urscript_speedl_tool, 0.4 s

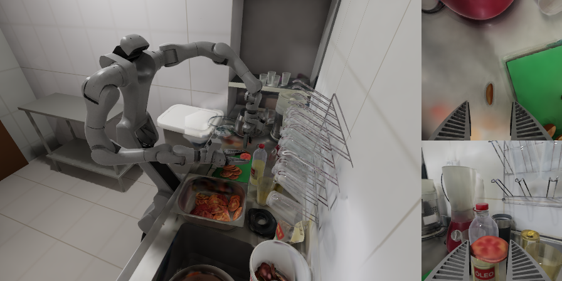R 173 665 820, 96 19 19, 19 3 -98, 60. L 250 804 1132, 0 100 0, -59 0 -81, 68. Camera 878, 0 56 83, 100 0 0

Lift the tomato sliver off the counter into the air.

speedl(in_tool([-0.001, 0.009, -0.001, -0.03, 0.00, 0.01]), a=5) # right
rq_move(131) # right
speedl(in_tool([0.003, -0.001, 0.005, 0.00, 0.00, 0.00]), a=5) # left
rq_move(107) # left
